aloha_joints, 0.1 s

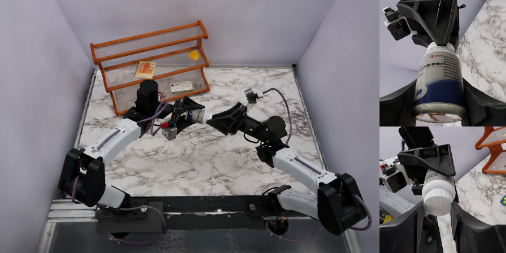R joints 26 66 30 52 -39 49, 245 -43 298, 40 89 21, 76 -19 -62, 39. L joints -26 83 58 13 77 72, 267 -2 291, -24 -97 -5, -47 16 -87, 49. Camera -155 47 962, 49 -2 -87, -1 -100 1
[-0.462, 1.451, 1.011, 0.228, 1.352, 1.265, 0.54, 0.448, 1.149, 0.524, 0.909, -0.684, 0.858, 0.42]

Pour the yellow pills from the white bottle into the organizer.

[-0.462, 1.451, 1.011, 0.225, 1.352, 1.264, 0.47, 0.453, 1.122, 0.545, 0.751, -0.639, 1.215, 0.27]
